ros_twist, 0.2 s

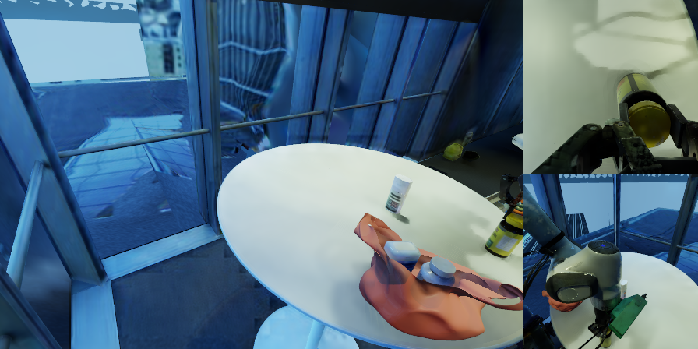R 362 -210 103, 0 0 -100, -100 -3 0, 39. Camera 286 571 459, 73 -47 -50, -52 -86 6

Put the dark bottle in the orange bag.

twist: {linear: {x: 0.000, y: 0.001, z: 0.010}, angular: {x: 0.00, y: 0.00, z: 0.00}}
gripper: {position: 0.000}
